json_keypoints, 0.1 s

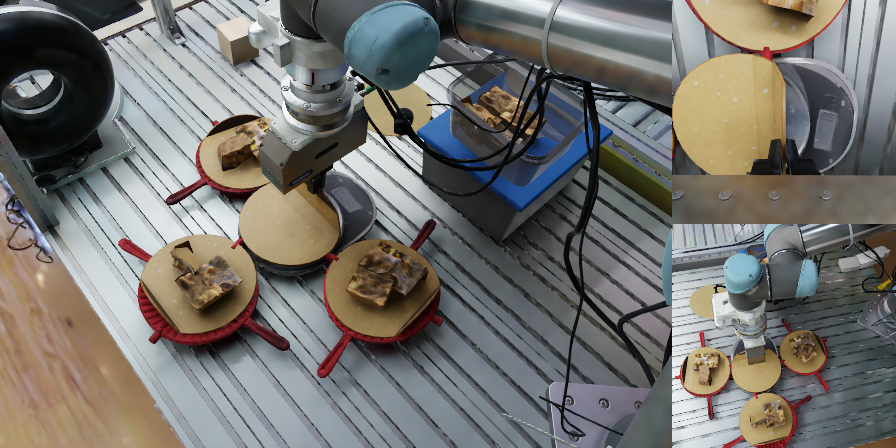R 557 65 90, 0 0 -100, 0 -100 0, 3. Camera 141 399 729, 44 -39 -81, -65 -76 2
{"arm": {"points": [557.1, 65.8, 209.8, 557.1, 76.7, 89.7, 557.1, 54.1, 89.8]}}

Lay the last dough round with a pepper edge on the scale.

{"arm": {"points": [557.3, 57.8, 196.0, 556.9, 67.3, 75.9, 556.9, 47.3, 76.0]}}
